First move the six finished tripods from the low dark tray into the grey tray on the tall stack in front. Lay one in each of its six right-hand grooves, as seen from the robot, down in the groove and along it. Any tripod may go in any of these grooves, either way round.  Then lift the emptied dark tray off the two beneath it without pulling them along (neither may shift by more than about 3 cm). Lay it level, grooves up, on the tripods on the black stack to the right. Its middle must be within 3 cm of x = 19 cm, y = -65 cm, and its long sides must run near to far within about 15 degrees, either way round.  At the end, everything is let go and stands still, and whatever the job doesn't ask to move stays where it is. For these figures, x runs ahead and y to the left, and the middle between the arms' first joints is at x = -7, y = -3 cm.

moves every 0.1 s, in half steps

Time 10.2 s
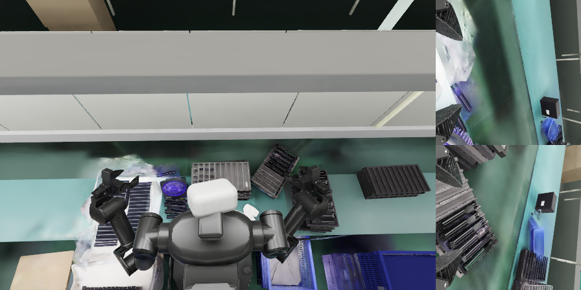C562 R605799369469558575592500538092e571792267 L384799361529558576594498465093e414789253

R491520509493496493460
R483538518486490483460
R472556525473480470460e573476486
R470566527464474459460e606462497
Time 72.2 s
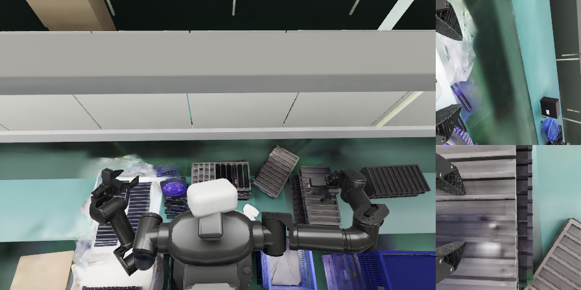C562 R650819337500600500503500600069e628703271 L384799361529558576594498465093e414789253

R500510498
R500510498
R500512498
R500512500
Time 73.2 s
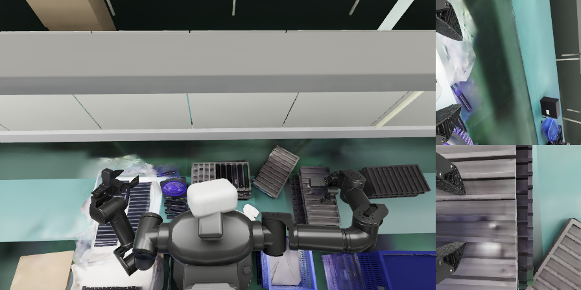C562 R650821337500600500503500600073e628704271 L384799361529558576594498465093e414789253

R500500500500500500510
hold
hold
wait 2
R500488500
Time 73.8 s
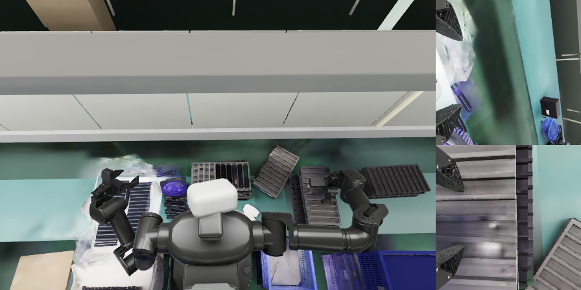C562 R650820337500600500503500600081e628704271 L384799361529558576594498465093e414789253

R500476500
R500452502
R498434502
R500420504
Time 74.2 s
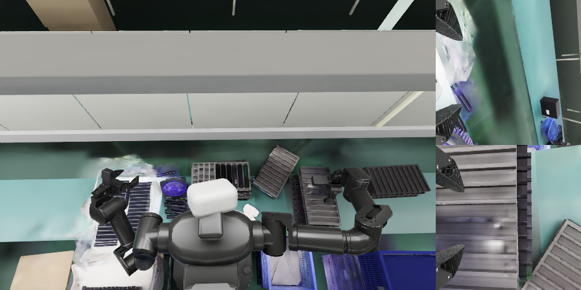C562 R650810336500600500503500600081e627699269 L384799361529558576594498465093e414789253

R500414504
R501432506
R501454506
R496480502
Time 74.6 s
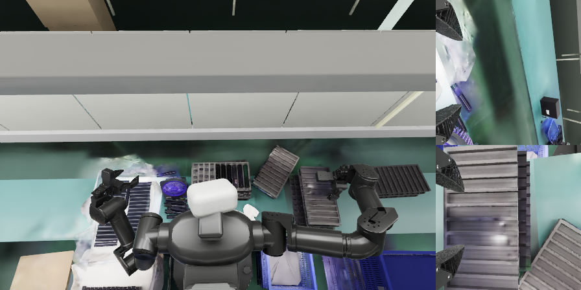C562 R650799337500600500503500600081e625693266 L384799361529558576594498465093e414789253

R498492502
hold
hold
hold
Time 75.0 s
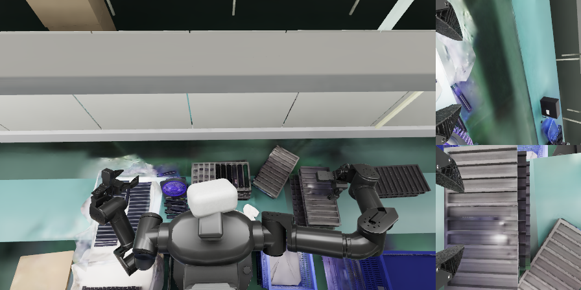C562 R649798337500600500503500600081e625693265 L384799361529558576594498465093e414789253

hold
hold
hold
hold
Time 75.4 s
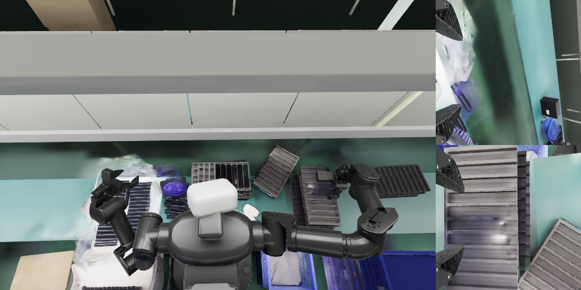C562 R649798337500600500503500600081e625693265 L384799361529558576594498465093e414789253

hold
hold
hold
hold
